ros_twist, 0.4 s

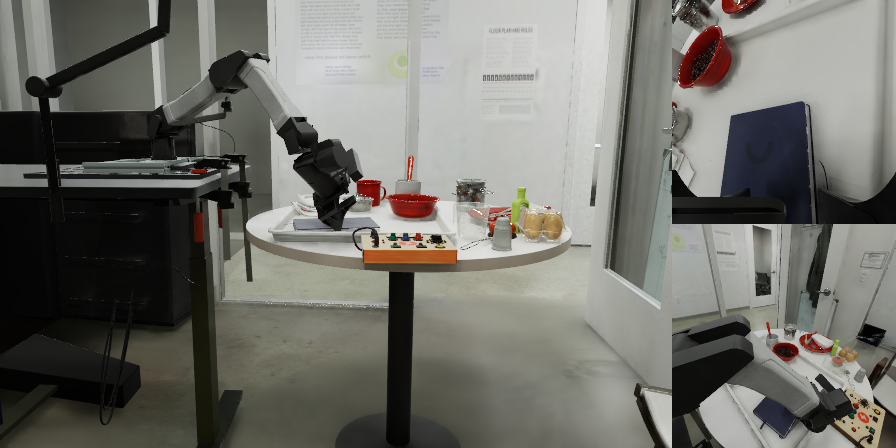R 482 -150 46, 55 50 -67, 15 -84 -52, 72. Camera 537 -1496 288, -4 98 -19, 100 4 0

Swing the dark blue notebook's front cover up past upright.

twist: {linear: {x: 0.002, y: 0.011, z: 0.035}, angular: {x: 0.00, y: 0.01, z: 0.00}}
gripper: {position: 0.072}
